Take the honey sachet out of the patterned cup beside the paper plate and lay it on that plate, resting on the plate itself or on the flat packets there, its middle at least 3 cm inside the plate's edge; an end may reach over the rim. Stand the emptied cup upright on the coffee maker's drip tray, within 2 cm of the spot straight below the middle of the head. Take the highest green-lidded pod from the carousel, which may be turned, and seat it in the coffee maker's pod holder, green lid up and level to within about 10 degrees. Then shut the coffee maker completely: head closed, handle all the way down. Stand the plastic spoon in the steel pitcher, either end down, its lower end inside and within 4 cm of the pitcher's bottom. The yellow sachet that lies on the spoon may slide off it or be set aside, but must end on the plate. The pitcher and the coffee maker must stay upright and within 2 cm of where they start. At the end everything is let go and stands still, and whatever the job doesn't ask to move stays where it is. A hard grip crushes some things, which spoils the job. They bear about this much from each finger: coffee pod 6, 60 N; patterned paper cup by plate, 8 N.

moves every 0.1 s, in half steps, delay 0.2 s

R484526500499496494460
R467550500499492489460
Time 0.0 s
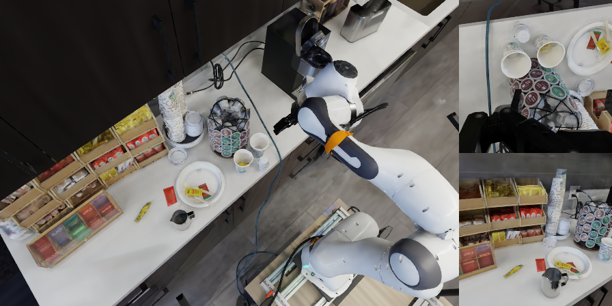C564 R553735391469595505422478442089e618671276

R452572501498488483460
R457564506499490485460
R457568508502490484467
R458570510502490482477
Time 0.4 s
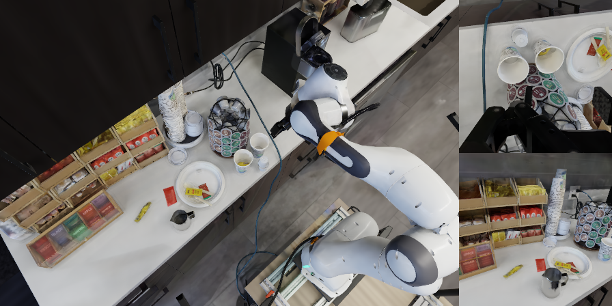C564 R548742390474597501423480439058e615670280

R454576509503488480486
R463560507502490484495
R459562508502492484500
R459564508502492484500
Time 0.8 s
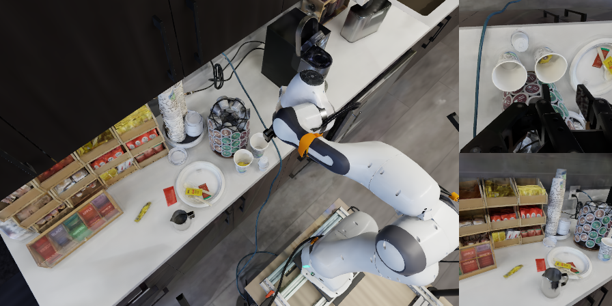C564 R542752390482598499426486434035e610668286

R452572509502490482500
R461558509502492484500
R458562510502492484500
R456564512502492482500
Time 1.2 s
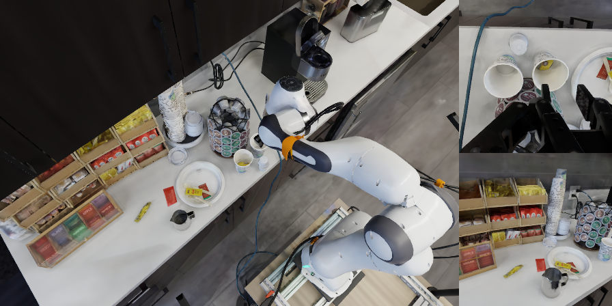C564 R536762390489599498429490430035e604667292

R451570515502492482500
R457554514502494484500
R462560520503496488500
R466568522502496490500
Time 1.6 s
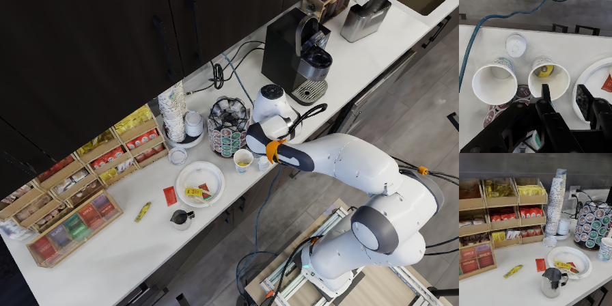C564 R530773390497600496432495427035e597666298

R467574525502496490500
R474560520502498492500
R476554521504500493500
R480546522505500495500
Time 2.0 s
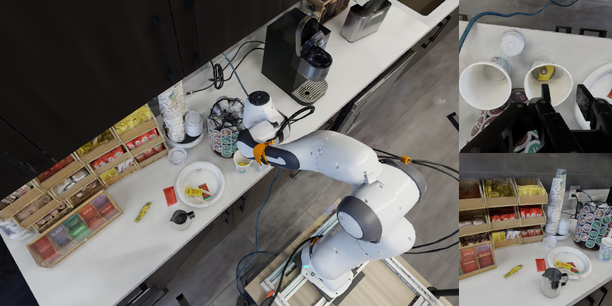C564 R526783391501600496434497425035e591667305

R485540521
R486534517
R488528516
R488522514
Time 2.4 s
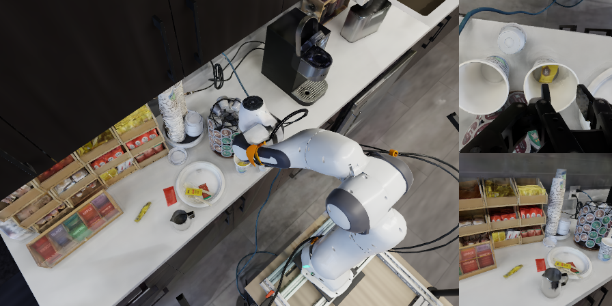C564 R525790393502600496434499425035e586668309

R489518512
R489518512
R489516512
R489518512
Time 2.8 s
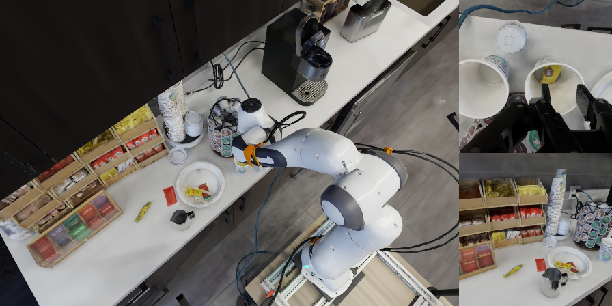C564 R524794394502600497434499425035e584669312

R489512510
R490506508
R490500508
R490498508
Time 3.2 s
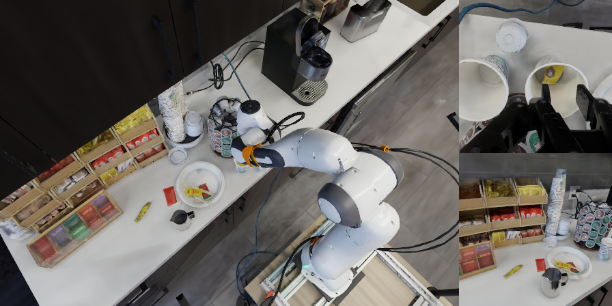C564 R524796394503600497434499425035e583670313

R492498506
R495500505
hold
hold
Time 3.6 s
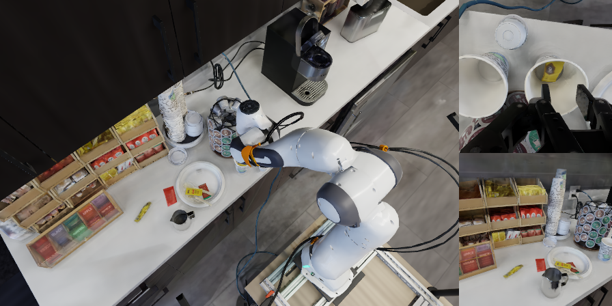C564 R523796395502600498434500425035e582670313

hold
hold
hold
hold
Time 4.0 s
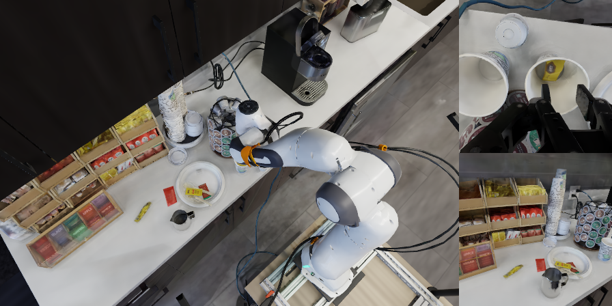C564 R523796395503600498434500425035e582670314

R500520498500500502500
R501544496501498504500
R501560496
R504568491501498504500
R504566491
R502558490
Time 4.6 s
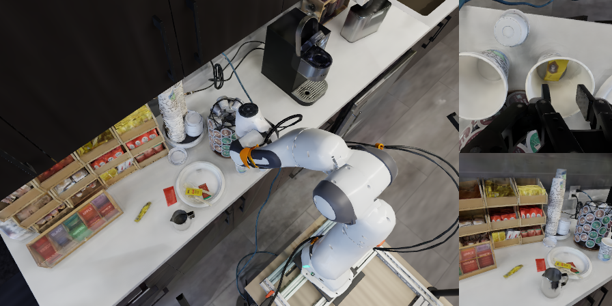C564 R522803396502600500434501425035e579671316

R502550490
R502542490
R500536490
R500524490
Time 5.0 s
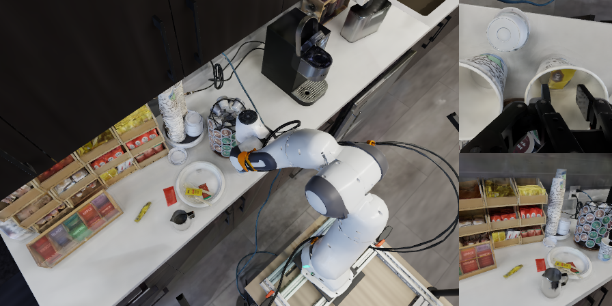C564 R523811396503600501434502425035e576673319

R500520490497498505500
R501516488497498505500
R501518488497498505500
R503520488497498505500
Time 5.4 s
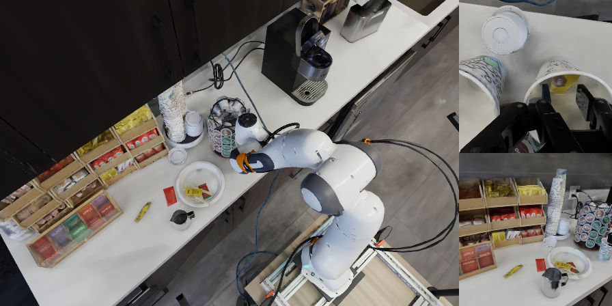C564 R523814396503600501434502425035e574674321

R503522488497500505500
R503518488
R502512490
R502508490
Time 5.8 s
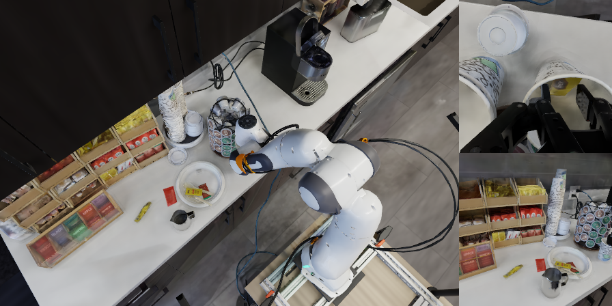C564 R523816396502600501434502425035e573675322

R502504490
R502502490
R502502490
R504502491
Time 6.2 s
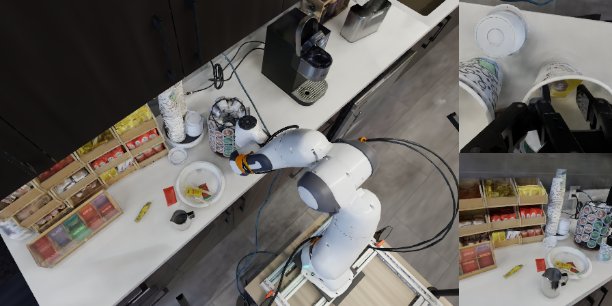C564 R522817396502600501434502425035e573675322

R506502493
R508500494
R508500494
R508500494
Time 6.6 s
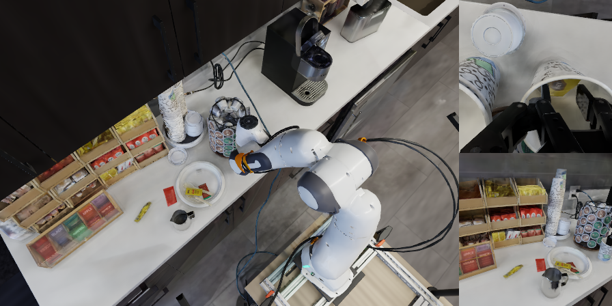C564 R522817396500600500434500425035e573675322

R505500495
R503500497
hold
hold
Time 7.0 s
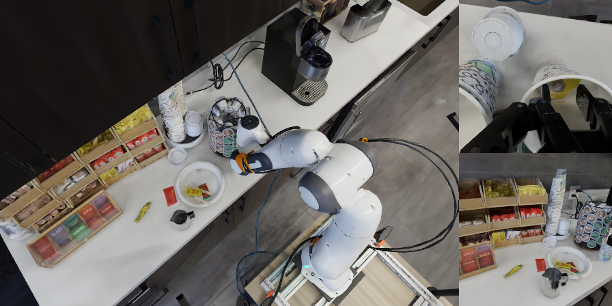C564 R523817395500600499434500425035e573675322

hold
hold
R500500500500498500465
R500500500500498500465
R500500500500500500468
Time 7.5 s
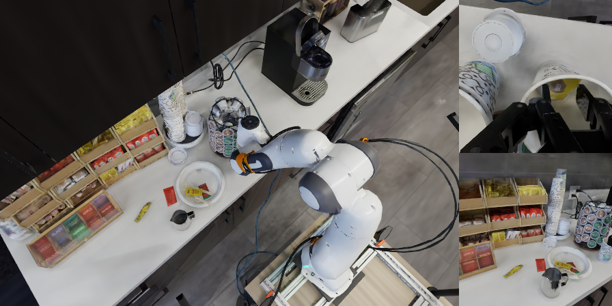C564 R523817395500600499434500425033e574675322

R497498503500500500476
R497498503500500500477
R497498503500500500478
R497498503500500500478
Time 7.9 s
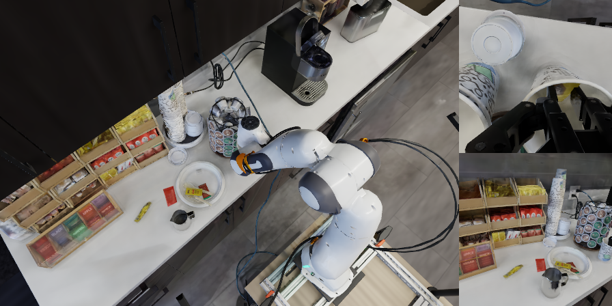C564 R523818394500600499435500424022e574675322

R497498503
R497498503
R497498503
R497498503
R497480503
R497462503
R500438502
R502418499
R505390497
R507372496
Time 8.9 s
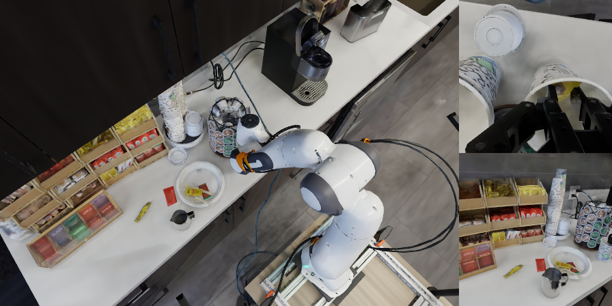C564 R522813395499600500435499424022e576674320

R511358497
R514352495
R517392496501502494490
R517436496501502494490
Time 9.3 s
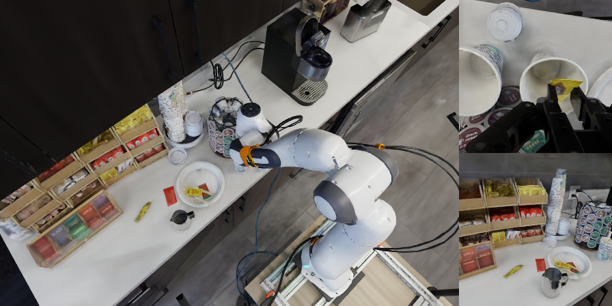C564 R520794395498600499436497424022e582670313

R519476497502504492490
R519498498500504492490
R517504498500504492490
R517502498500504492490
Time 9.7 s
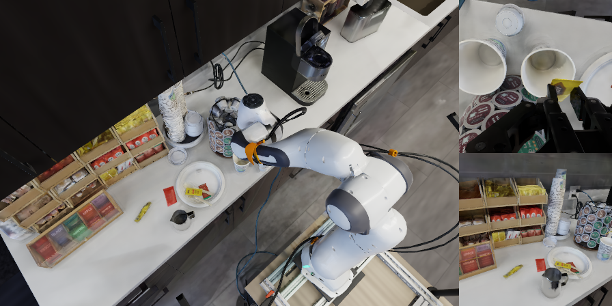C564 R521786395497600499436498423022e586668309

R513502499499502494490
R508500500
hold
hold
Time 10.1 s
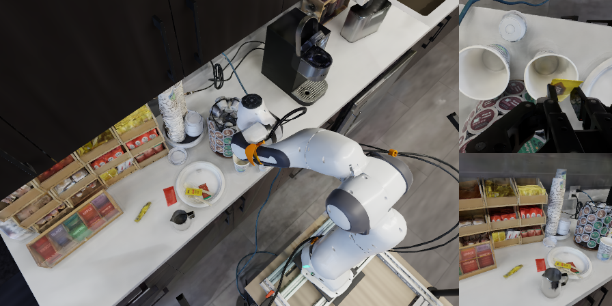C564 R522786395500600499435500424022e586668309

hold
R496498499
R496498499
R496498499
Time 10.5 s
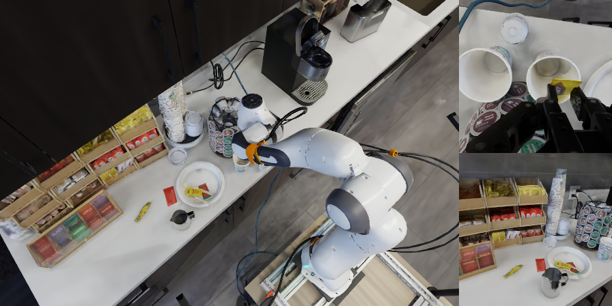C564 R523786395501600499435500424022e587668309

hold
hold
hold
hold
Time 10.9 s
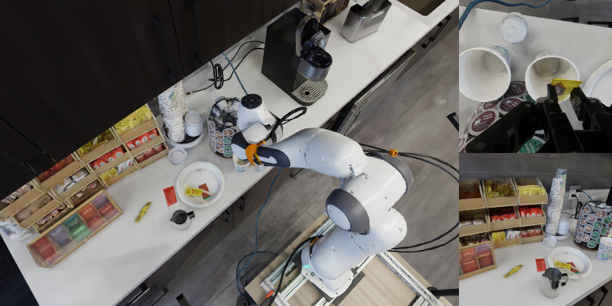C564 R523786395501600499435500424022e586668308

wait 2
R471500491505498505490
R443500482510494511490
R419500476513492515490
R404508470516492520490
R403520466515492522490
R410528465513492522490
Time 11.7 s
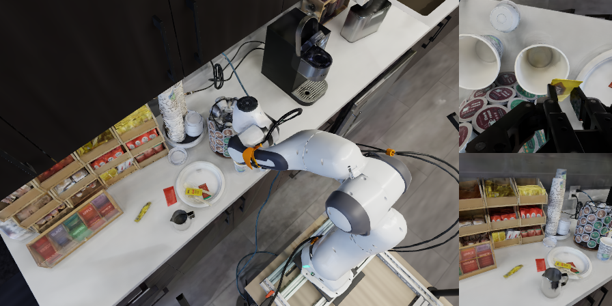C564 R514785393497600504438501422022e585668308

R414542466513492524490
R416554471513494524490
R424560475513494524490
R432572477511494523490
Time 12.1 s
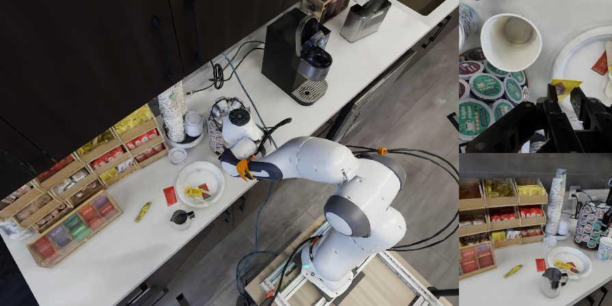C564 R501788388488599510442501419022e583669308

R437578478511494523490
R443582482513492524490
R446586485513490524490
R448588485513490522490
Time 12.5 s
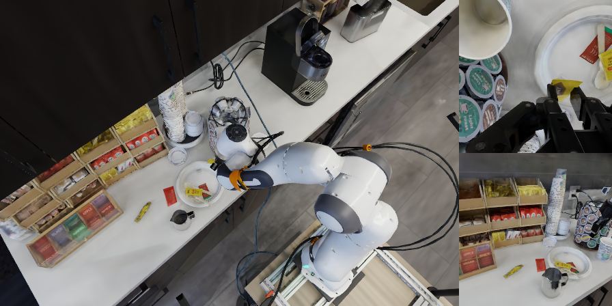C564 R490798385477596515444500417022e576671312

R453586489514490520490
R462590495514492518490
R469592499512494517490
R486570507509496513490
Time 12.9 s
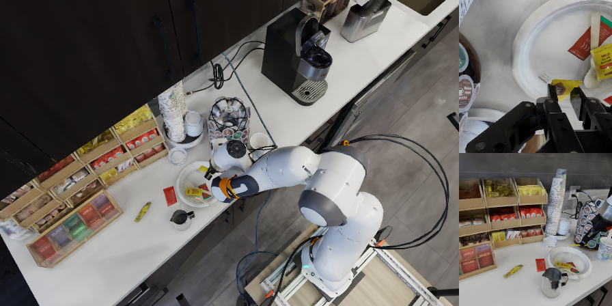C564 R481810380467593518449499414022e567676318

R497562514508498508490
R502552517507500506490
R500538516505502505490
R499530514505502505490
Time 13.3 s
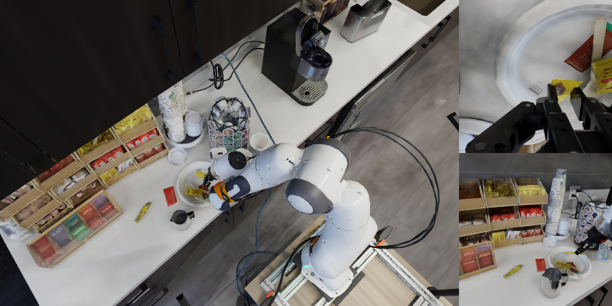C564 R480821380464591519451499413022e562681326

R501516515505500505514
R501508515505500503509
R503502513505500503509
R503498513505500503500
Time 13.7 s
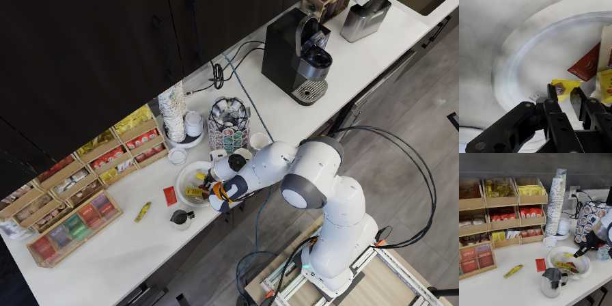C564 R479825380463591519451499413029e560684329

R505498512505500503500
R505500512
R506502510
R507502506
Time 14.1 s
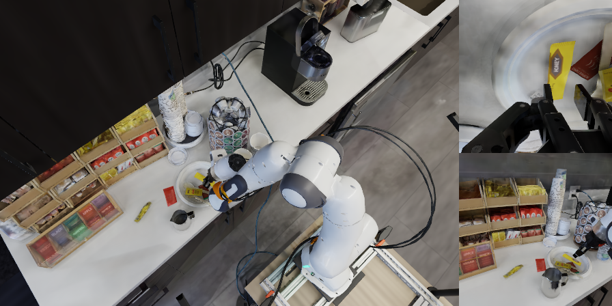C564 R479825381462590520451499413031e560684329

R506502501
hold
R503498497
R502466492499500498500
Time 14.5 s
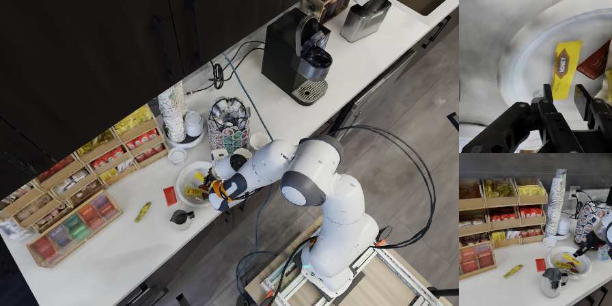C564 R479825382462590521451500413031e560685330

R503436488497498495500
R504446468492492484500
R507464446486486472500
R506486434485484468500
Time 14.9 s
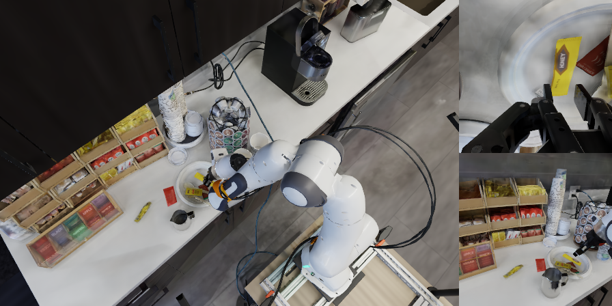C564 R479822381463591521452500412031e560683327

R502498435485486470500
R505506448486488472500
R509504471491494479500
R511502482493496480500
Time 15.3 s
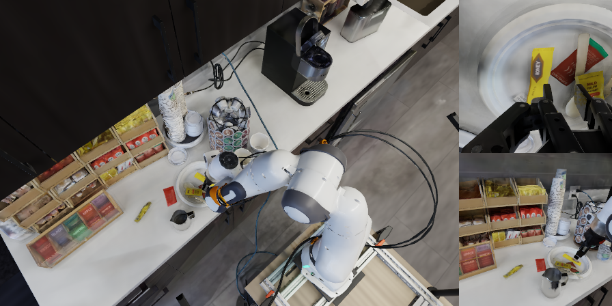C564 R479822371474596511461500408031e559680318

R510502486494496482500
R506502485494496482500
R504502484494496482500
R503504486494498482500
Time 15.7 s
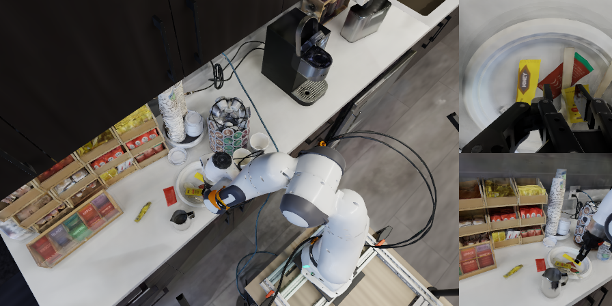C564 R480824368480598507464500407031e558680317

R503504488496498483500
R504506491496498483500
R505504497498498485500
R503502503499500489500
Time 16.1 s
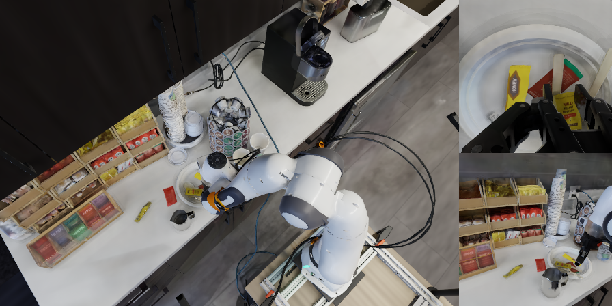C564 R480824364485599504467499406031e557680316

R504500507500502492500
R504498509500502492500
R504498507500502492500
R504498509502502492500
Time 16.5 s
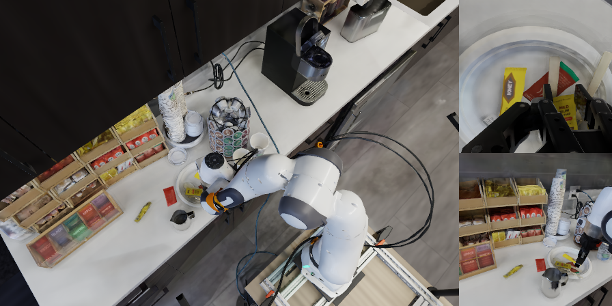C564 R480825364487599503467498405031e557680316

R502498507501502494500
hold
hold
hold
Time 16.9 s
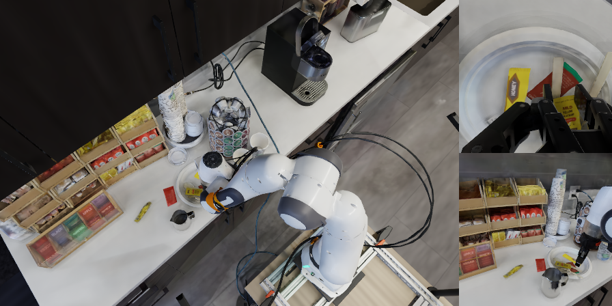C564 R480825365489599503467500406031e556680316

hold
hold
hold
hold
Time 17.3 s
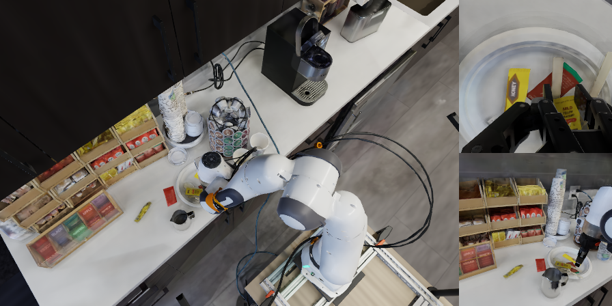C564 R480825365490599503467500406031e555681316

R500522500
R500544500
R498554500
R493556502
R489548503
R487538503
R485524502501500506500
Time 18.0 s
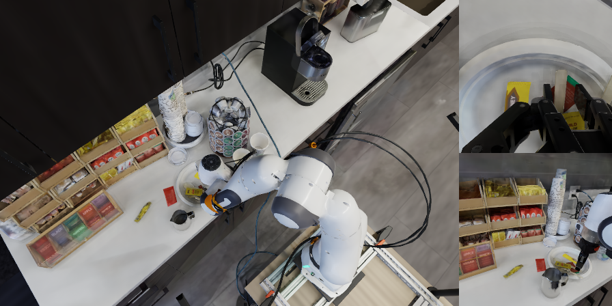C564 R482832364493600503467500406031e552684317

R485514502501500506500
R487512501501500506469
R490512500501500506469
R492512500501500506471
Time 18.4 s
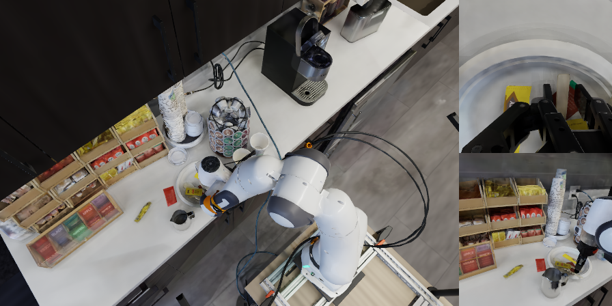C564 R481834365493600503467501406029e550685318

R496512501501502506481
R496512501501502506488
R498512500499502504488
R498512500499502504488
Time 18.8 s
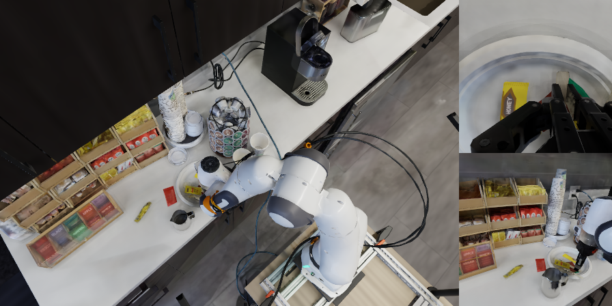C564 R480834365492600504467501406012e550685318

R499512498
R499512498
R499512498
R499512498
R499502498
R498490500
R501480504508502494490
R504472509514502485490
R507464512520504476490
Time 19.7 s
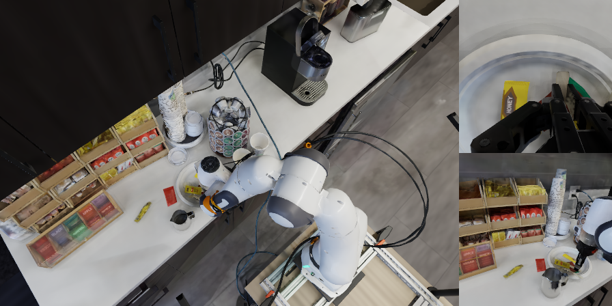C564 R480834365492600504467502406012e550685317

R505458512521504472490
R505450512522504468490
R509444515521506466490
R507420512516508461490
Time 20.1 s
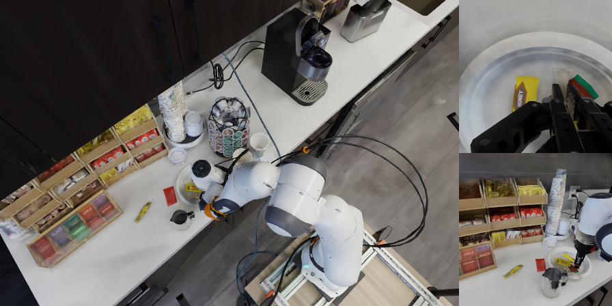C564 R481830367505599515467516407012e548685311

R506400508511512455490
R502418507508508467490
R499444504505506481490
R505474503502502490490
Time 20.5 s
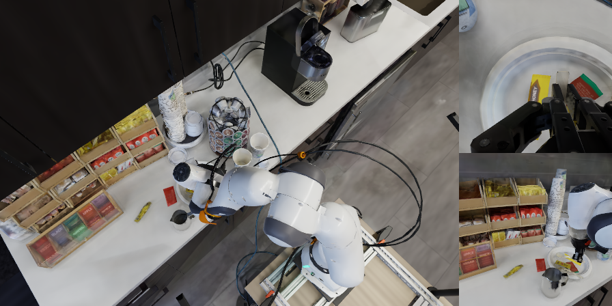C564 R482819368526594521468528410012e547685306

R510490502501502494490
R510494500
R506496499
R505496497
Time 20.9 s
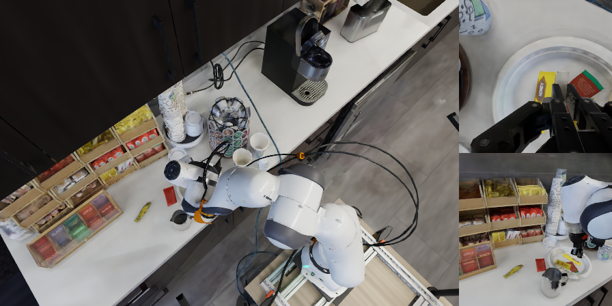C564 R482816369529593521468530410012e546685306

R500496498
R500496498
hold
hold
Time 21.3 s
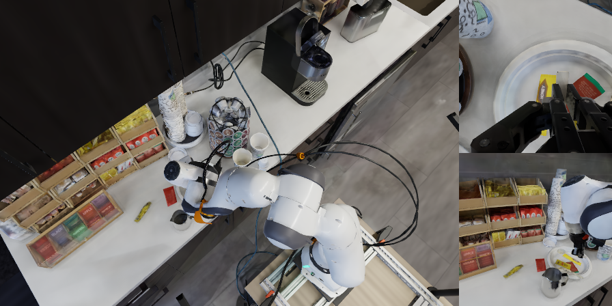C564 R482816369530593522468531410012e546685305

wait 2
R498460491495490488490
R496422483490482475490
R488390474486472466490
R479374468482468465490
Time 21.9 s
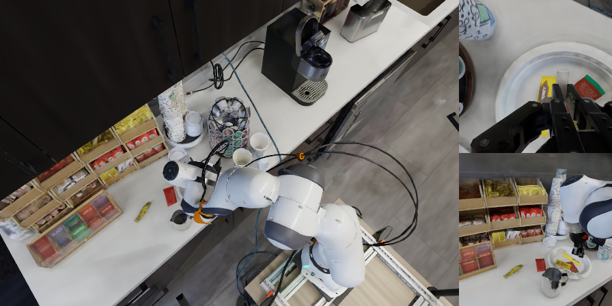C564 R483813369535591521472532410012e546684305

R477380459480466462490
R476392455480466462490
R472410448479466460490
R466424444479464460490
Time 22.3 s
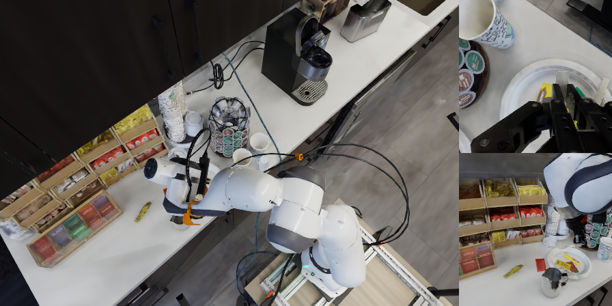C564 R482793363549585521491529405012e546684303

R460444443479464458490
R455456440479464458490
R453478439481466458490
R454494445482470463490
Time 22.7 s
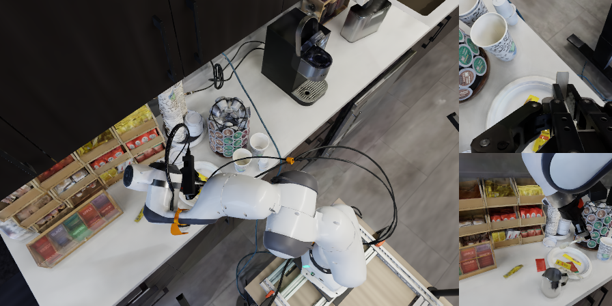C564 R479779353562575523511520403012e542688300

R456508454483474469490
R462516464486478474490
R468518472487482478490
R470518478488484483490
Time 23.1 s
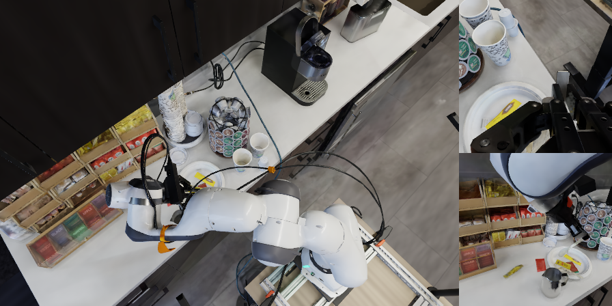C564 R475777344571565527526512404012e534695297

R474516481487488486490
R477516484488488489490
R479516485488490491490
R481516485488490491490
